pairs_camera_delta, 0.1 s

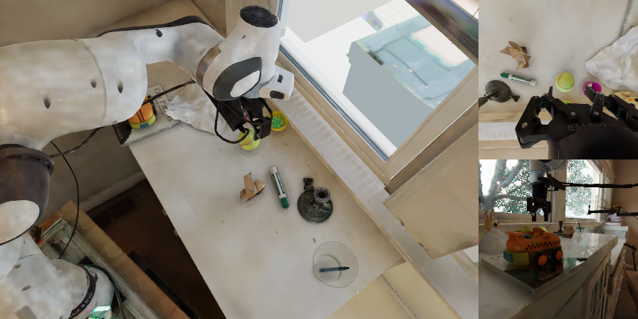R 26 -87 856, -2 48 88, -53 -75 39, 82. Camera 811, 1 -46 -89

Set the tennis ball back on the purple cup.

position x=+3 y=+3 z=+0 rotation rx=+1.1 ry=-0.2 rz=-1.6
